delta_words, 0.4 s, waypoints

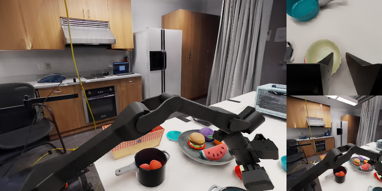R 353 383 364, 56 83 -10, -32 11 -94, 25. Camera 429, -1 26 96, 100 4 0

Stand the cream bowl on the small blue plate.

R down 7 tipaway 0 close 1
